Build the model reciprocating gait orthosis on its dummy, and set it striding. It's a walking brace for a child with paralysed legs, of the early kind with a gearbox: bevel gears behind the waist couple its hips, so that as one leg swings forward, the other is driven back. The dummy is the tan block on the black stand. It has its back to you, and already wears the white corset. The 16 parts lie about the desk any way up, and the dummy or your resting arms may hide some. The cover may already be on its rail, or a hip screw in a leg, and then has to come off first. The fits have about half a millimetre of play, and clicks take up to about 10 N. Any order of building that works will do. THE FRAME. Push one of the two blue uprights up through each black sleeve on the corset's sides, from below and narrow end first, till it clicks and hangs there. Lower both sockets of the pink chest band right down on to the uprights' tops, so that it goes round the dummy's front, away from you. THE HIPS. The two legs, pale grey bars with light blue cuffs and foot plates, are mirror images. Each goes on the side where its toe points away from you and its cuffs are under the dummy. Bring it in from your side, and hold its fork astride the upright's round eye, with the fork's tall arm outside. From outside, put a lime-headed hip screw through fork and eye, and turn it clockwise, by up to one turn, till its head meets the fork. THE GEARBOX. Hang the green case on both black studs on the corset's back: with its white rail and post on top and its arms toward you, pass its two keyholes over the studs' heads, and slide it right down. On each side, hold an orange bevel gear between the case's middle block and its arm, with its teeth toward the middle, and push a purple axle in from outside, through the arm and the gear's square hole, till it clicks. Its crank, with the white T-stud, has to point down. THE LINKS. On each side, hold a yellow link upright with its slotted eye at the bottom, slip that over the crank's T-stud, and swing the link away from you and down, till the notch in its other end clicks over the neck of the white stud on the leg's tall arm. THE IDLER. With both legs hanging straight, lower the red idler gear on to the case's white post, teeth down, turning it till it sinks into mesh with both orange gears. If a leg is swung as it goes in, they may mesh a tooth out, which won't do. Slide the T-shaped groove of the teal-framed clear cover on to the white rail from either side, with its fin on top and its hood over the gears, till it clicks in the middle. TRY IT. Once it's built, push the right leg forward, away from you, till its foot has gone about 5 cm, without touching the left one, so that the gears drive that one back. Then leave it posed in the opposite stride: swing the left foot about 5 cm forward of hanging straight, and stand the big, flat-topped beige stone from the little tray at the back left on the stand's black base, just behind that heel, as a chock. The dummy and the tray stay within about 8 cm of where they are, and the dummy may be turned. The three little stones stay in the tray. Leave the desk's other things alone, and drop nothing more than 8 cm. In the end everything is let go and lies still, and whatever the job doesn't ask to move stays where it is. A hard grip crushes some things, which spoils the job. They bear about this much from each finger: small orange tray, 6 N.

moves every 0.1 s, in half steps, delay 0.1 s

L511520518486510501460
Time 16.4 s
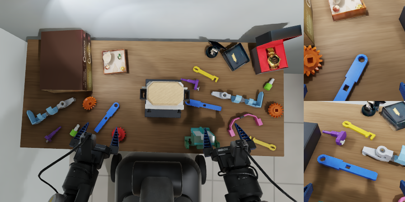C586 R553687238487557581599500516101e597619133 L447691238514558580599500483101e409623132

L522538533474518501460
L518516533487516502460
L512516528485514506475
L509530521475516511487
L507514525486514508500
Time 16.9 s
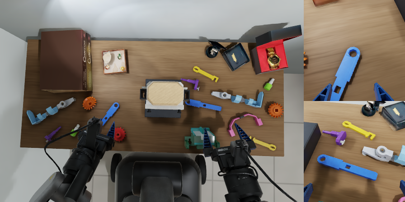C586 R553687238487557581599500516101e597619133 L451699245521575563595499470043e396627153

L500512521485514510500
L495520513478516515500
L496508519487512511500
L497506514487512511500
L492510507480514514500
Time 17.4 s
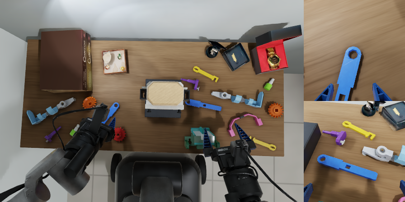C586 R553687238487557581599500516101e597619133 L450703246519585548591502460043e391628171

L493504512486512513500
L495504513485512510500
L494506506481516510500
L493502512486514508500
L496502511483518506500
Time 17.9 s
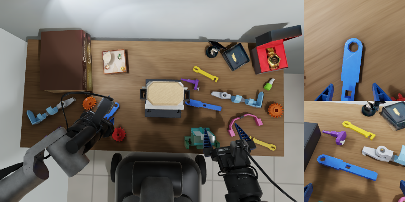C586 R553687238487557581599500516101e597619133 L449704248516593532585503448043e390627186

L500504509478524506500
L499500513488516505500
L500498509
hold
hold
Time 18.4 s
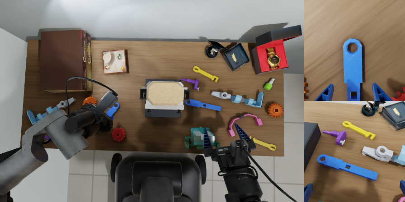C586 R553687238487557581599500516101e597619133 L449705250516596521579500438043e391626194

hold
L502516504
L505528507
L506524506
L504518505
L504516505
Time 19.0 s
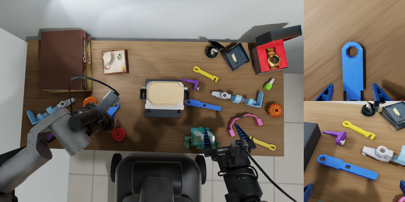C586 R553687238487557581599500516101e597619133 L449710251516597521579500438043e393628194

L504516505
L504512505
L502508504
L502506504
L502508504
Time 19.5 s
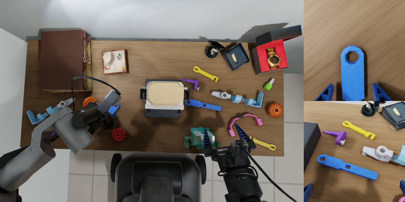C586 R553687238487557581599500516101e597619133 L449712251516597520579500438043e394630195

L504510505
L503508502
L503504502
hold
L502500501500500500468
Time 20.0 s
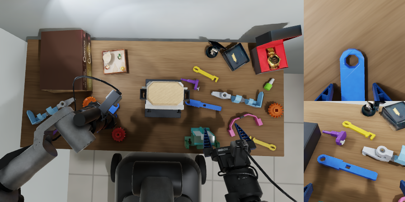C586 R553687238487557581599500516101e597619133 L450714252516597520579500438043e395630195

L501500503500500500468
L499500502500500500481
L500500500500500500487
L500500500500500500486
L500500500500500500486
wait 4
R500500500500500500460 L500492500
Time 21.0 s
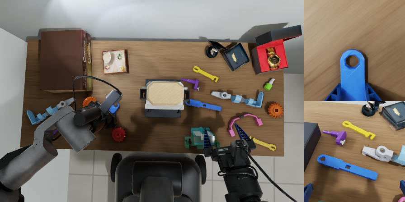C586 R553687238487557581599500516094e597619133 L450714252516597520579500438025e395630195

R500500500500500500460 L500486500
R500500500500500500460 L499484502
R500500500500500500460 L498484503
R500500500500500500460 L499486502
R500500500500500500462 L499488502
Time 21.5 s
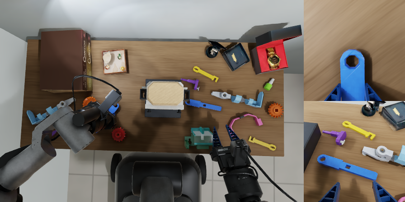C586 R553687238487557581599500516022e597619133 L450711252516597520578500438025e395629195

R500500500500500500478 L499490502
L499488502
L499488502
L498488503
L498488503
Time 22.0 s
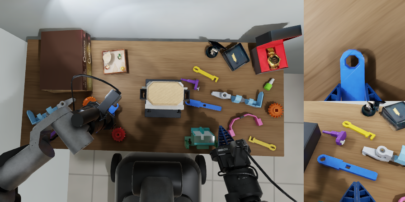C586 R553687238487557581599500516000e597619133 L450709251516597520578500438025e394629196

L499488502
L499488502
L499488502
L499488502
L497490501
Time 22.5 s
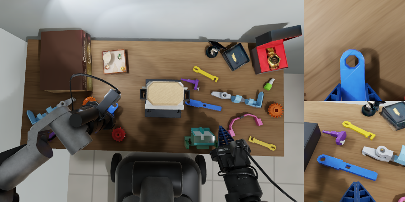C586 R553687238487557581599500516000e597619133 L450706251516597520578500438025e393628196

L496494502
L499496502
hold
hold
R503498506502502501500e497504501
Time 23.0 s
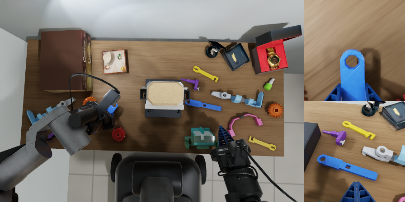C586 R553687238487557581599500516000e597620133 L450706252516597520578500438025e393627196

R511488525503506502500e492512502
R525474549507512504500e485524506
R537458569513518510500e477534508
R547446584516522512500e471542511
R553434590517524514500e463550516
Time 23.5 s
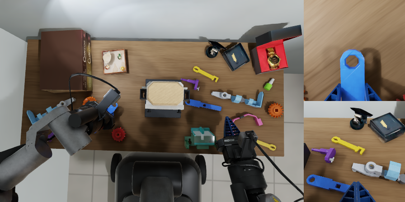C586 R560680251493551586600505505000e593625134 L450705252516597520579500438025e393627196

R557422590520526518500e459552520
R560414585523526520500e457552524
R561410576522524522500e453550526
R558408563521522524500e452548528
R555408552523520524500e454542529
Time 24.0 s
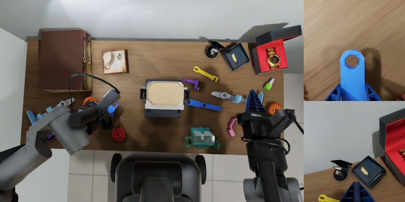C586 R574660270504536593596525486000e582637140 L450705252516597520579500438025e393627196

R549416539522516522500e456536528
R543426529520514521500e460530526
R535438520518510517500e464524523
R525454512514508512500e474518517
R518472505507506508500e484510512
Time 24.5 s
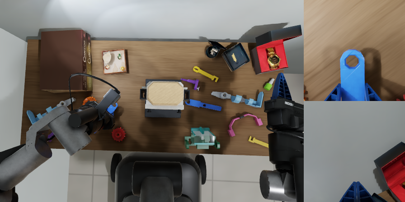C586 R584643277509522597588543482000e573645145 L450705252516597520579500438025e393627196

R505488503e494504506
R502494501
hold
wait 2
R495498504501498498500e503500502
R476494514501492498500e506504513
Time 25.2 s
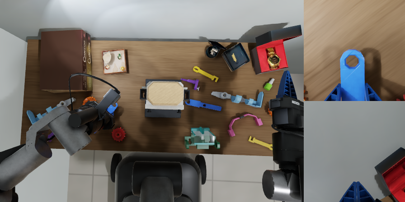C586 R584641277510521597587545482000e572646148 L450705252516597520579500438025e393627196

R445490528501484498500e508510530
R416486539501474498500e511516545
R388478547502466497500e514518561
R364468549504460493500e515518575
R339458544507452488500e514516589
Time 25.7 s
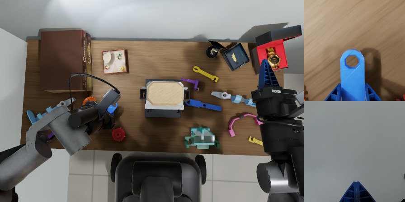C586 R561637287487520597591541504000e575649160 L450705252516597520579500438025e393627196

R320448534510444483500e513510602
R308444515511440476500e513504611
R299442494515436469500e510494621
R298446471519430462500e507484626
R308454449524428454500e504470631
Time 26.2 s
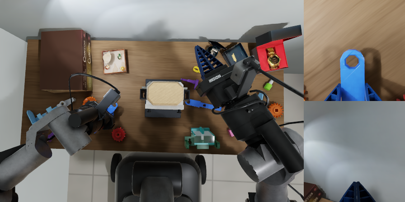C586 R512625288441521578581515557000e577648187 L450705252516597520579500438025e393627196

R325464428528428447500e500458629
R347480413533428443500e497446627
R376496407536430440500e495434619
R408516406539432435500e491422612
R441528414541436431500e487414603
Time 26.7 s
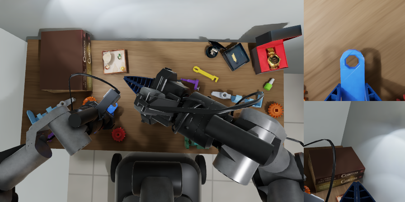C586 R476623265419544539523462590000e576634217 L450705252516597520579500438025e393627196

R470536428541440431500e484406592
R496540442540444433500e485402579
R522540462538450434500e486402566
R540534479537454436500e483404555
R551524492535460439500e484406544
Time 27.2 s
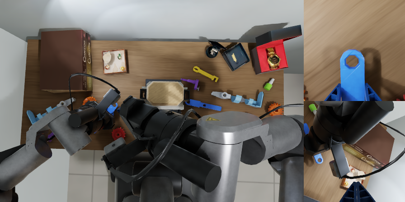C586 R477634251442578524450442564000e573612236 L450705252516597520579500438025e393627196

R555516501529468445500e486412533
R555508508525472452500e487422523
R552502513521478459500e491434516
R545498514517484466500e491446511
R533498512512488475500e492460507
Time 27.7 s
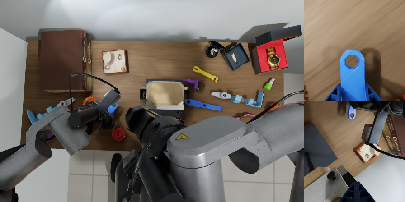C586 R490636252471590531416460537000e570595242 L450705252516597520579500438025e393627196

R519498506506494485500e496478502
R510500503501500494500e499490502
hold
hold
hold
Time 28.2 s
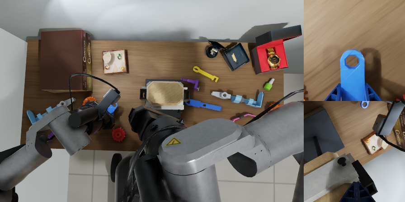C586 R493636253476591533413465534000e570590243 L450705252516597520579500438025e393627197

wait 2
L502492504491490492490
L508484507480478486490
L509480512478474485490
L514480508477476484490
L514482503474478485490
L517484503476478486490
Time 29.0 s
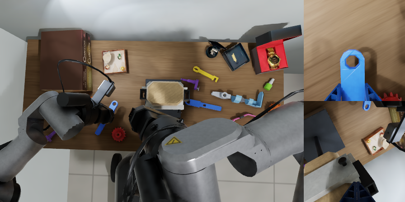C586 R493636253476591533413465534000e570590243 L453701252526597504588478458025e395627201

L518484501476476486490
L520486497474476485490
L520486497473478487490
L521486496473478487490
L523486497473478487490
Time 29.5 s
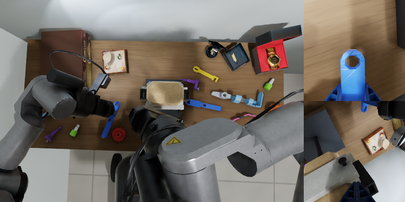C586 R493636253476591533413465534000e570590243 L457697251538591487590460485025e399628206

L522488494472478489490
L524486495474478490490
L524486495472478489490
L525488496472478489490
L526488494472478489490
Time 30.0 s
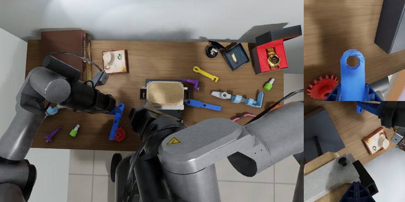C586 R493636253476591533413465534000e570590243 L463693249551582474586451515025e403630210

L526488494471478490490
L525488496471478490490e510496515
L527488497473478491490e506494515
L523492497472478493490
L523490499473478491490
